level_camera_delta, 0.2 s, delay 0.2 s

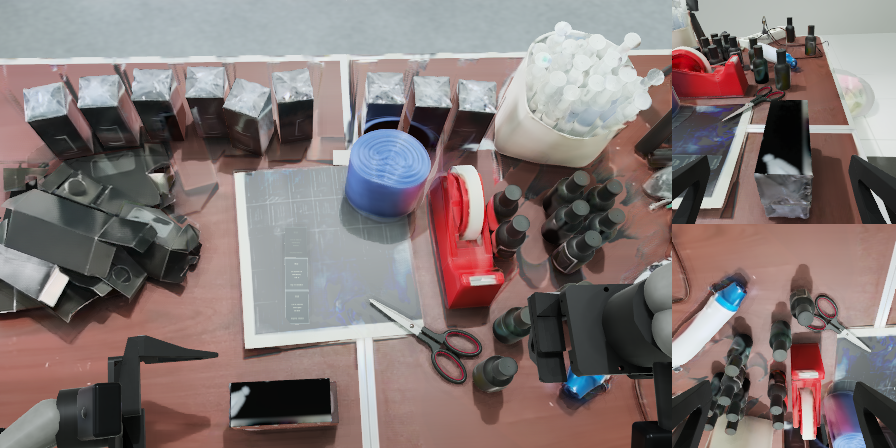R 240 523 91, 0 100 1, -100 0 -4, 89. L -96 633 52, 98 16 13, 12 5 -99, 89. Camera 745, 4 93 36, 100 -4 0

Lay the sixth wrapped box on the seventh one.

L496466555506489530501
